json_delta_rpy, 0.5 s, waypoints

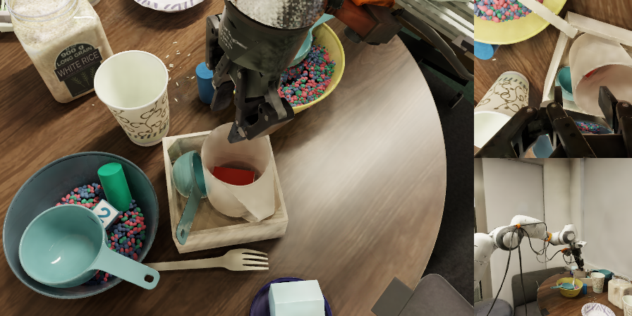R 725 119 126, 22 -10 -97, 28 96 -3, 43. Camera 900 325 553, -30 -34 -89, -74 67 -1

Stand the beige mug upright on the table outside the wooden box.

{"arm": {"position": {"x": 6.3, "y": -4.4, "z": -33.6}, "rotation": {"roll": 0.4, "pitch": -1.1, "yaw": 0.2}}}
